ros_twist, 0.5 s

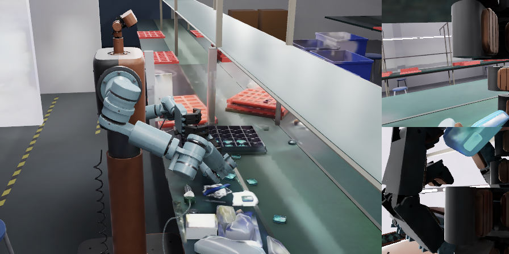R 344 -43 178, 3 22 98, 46 -87 18, 39, tips -70 -74 107, -81 -126 116, -55 -131 113, -14 -82 62, 5 -92 54. L 347 -41 204, 99 13 -10, 15 -96 26, 33, tips -69 78 103, -78 129 113, -49 125 107, -12 83 61, 8 92 54. Camera 40 -1768 853, 13 93 -34, 99 -14 0

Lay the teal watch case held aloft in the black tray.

right_twist: {linear: {x: 0.001, y: 0.000, z: -0.002}, angular: {x: -0.01, y: -0.02, z: 0.01}}
right_gripper: {position: 0.052}
right_thumb: {thumb_x: -0.005, thumb_y: 0.005, thumb_z: 0.006}
right_index: {index_x: -0.002, index_y: -0.004, index_z: 0.001}
right_middle: {middle_x: -0.011, middle_y: -0.025, middle_z: 0.005}
right_ring: {ring_x: 0.000, ring_y: 0.000, ring_z: 0.000}
right_little: {little_x: 0.000, little_y: 0.000, little_z: 0.000}
left_twist: {linear: {x: 0.001, y: 0.001, z: 0.041}, angular: {x: 0.00, y: 0.00, z: 0.00}}
left_gripper: {position: 0.030}
left_thumb: {thumb_x: 0.003, thumb_y: 0.000, thumb_z: -0.001}
left_index: {index_x: 0.001, index_y: -0.002, index_z: 0.000}
left_middle: {middle_x: 0.000, middle_y: 0.000, middle_z: 0.000}
left_ring: {ring_x: 0.000, ring_y: 0.000, ring_z: 0.000}
left_little: {little_x: 0.000, little_y: 0.000, little_z: 0.000}
